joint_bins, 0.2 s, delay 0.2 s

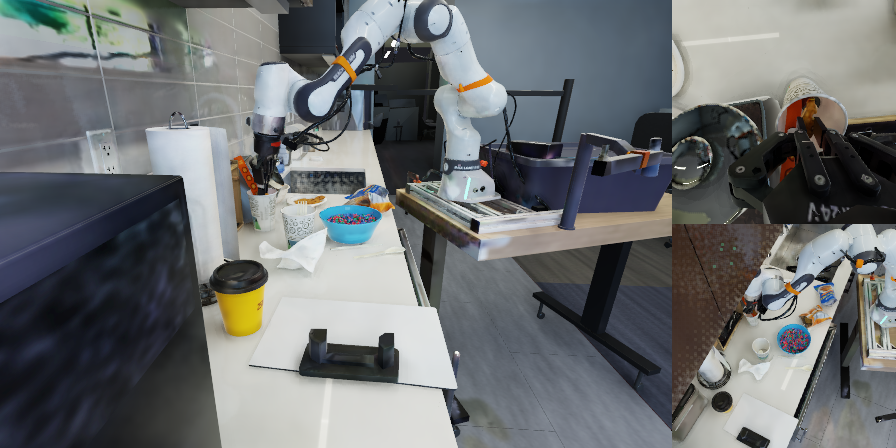R joints 19 35 -12 -99 1 141 32, 698 87 116, 13 -8 -99, 42 91 -2, 18. Camera 750 1113 380, -24 -91 -34, -97 25 1

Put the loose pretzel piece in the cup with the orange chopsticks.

127 128 128 129 128 127 127 51
